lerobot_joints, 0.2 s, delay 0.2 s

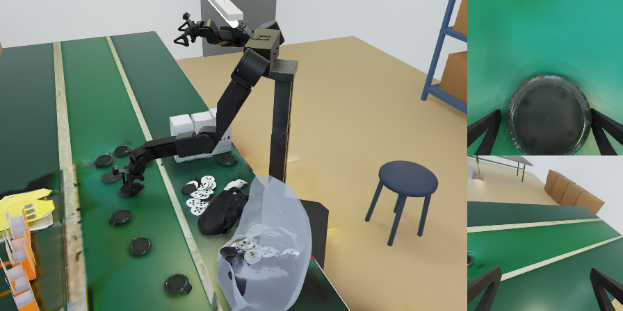R joints -63 46 59 -129 -19 -48 81, 581 -202 530, 96 0 -29, 9 -95 30, 99. L joints 29 -15 2 45 21 30 -49, 622 435 19, 31 29 -91, 68 -73 0, 99. Torso joints 20. Base. Camera -200 1735 1205, 20 -80 -56, -97 -25 0
{"right_j1.pos": -63.1, "right_j2.pos": 45.5, "right_j3.pos": 59.3, "right_j4.pos": -129.0, "right_j5.pos": -19.2, "right_j6.pos": -48.4, "right_j7.pos": 80.7, "right_grip.pos": 99, "left_j1.pos": 29.3, "left_j2.pos": -15.3, "left_j3.pos": 1.5, "left_j4.pos": 45.0, "left_j5.pos": 21.2, "left_j6.pos": 29.9, "left_j7.pos": -48.8, "left_grip.pos": 99, "t1.pos": 20.0, "forward.pos": 0.0, "left.pos": 0.0, "turn_left.pos": 0.0}

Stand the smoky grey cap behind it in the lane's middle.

{"right_j1.pos": -63.1, "right_j2.pos": 45.5, "right_j3.pos": 59.3, "right_j4.pos": -129.0, "right_j5.pos": -19.2, "right_j6.pos": -48.4, "right_j7.pos": 80.7, "right_grip.pos": 99, "left_j1.pos": 29.3, "left_j2.pos": -15.3, "left_j3.pos": 1.5, "left_j4.pos": 45.0, "left_j5.pos": 21.2, "left_j6.pos": 29.7, "left_j7.pos": -48.8, "left_grip.pos": 90, "t1.pos": 20.0, "forward.pos": -0.3, "left.pos": -0.1, "turn_left.pos": 0.0}
